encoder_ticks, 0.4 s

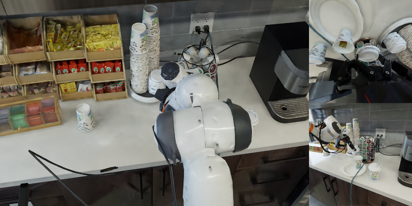R joints 5 18 -21 -117 -39 164 76, 681 -191 172, 43 -39 -81, 79 60 13, 77. Camera -189 200 1138, 64 -18 -74, -27 -96 0
2102,2256,1812,712,1600,3910,2917,77

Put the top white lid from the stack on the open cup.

2144,2217,1735,664,1559,3838,3131,37
